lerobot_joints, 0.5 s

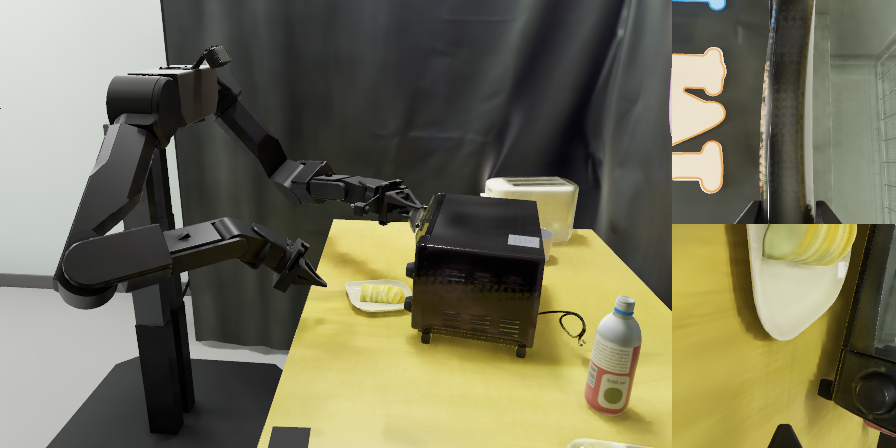R joints 2 47 26 -121 32 31 35, 366 -238 78, 82 14 -55, 54 10 83, 0. L joints 39 -8 -49 79 -56 -10 -1, 564 -94 195, 71 -71 0, -1 -1 -100, 20. Camera 504 -1269 589, -10 93 -34, 99 10 0
{"right_j1.pos": 1.6, "right_j2.pos": 47.0, "right_j3.pos": 26.4, "right_j4.pos": -120.6, "right_j5.pos": 31.9, "right_j6.pos": 31.4, "right_j7.pos": 34.8, "right_grip.pos": 0, "left_j1.pos": 38.7, "left_j2.pos": -8.2, "left_j3.pos": -49.0, "left_j4.pos": 78.8, "left_j5.pos": -55.9, "left_j6.pos": -10.1, "left_j7.pos": -1.0, "left_grip.pos": 20}

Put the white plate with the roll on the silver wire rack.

{"right_j1.pos": -4.2, "right_j2.pos": 40.5, "right_j3.pos": 31.9, "right_j4.pos": -117.3, "right_j5.pos": 34.5, "right_j6.pos": 36.5, "right_j7.pos": 34.7, "right_grip.pos": 23, "left_j1.pos": 38.2, "left_j2.pos": -8.4, "left_j3.pos": -48.9, "left_j4.pos": 79.1, "left_j5.pos": -55.8, "left_j6.pos": -9.6, "left_j7.pos": -1.2, "left_grip.pos": 7}
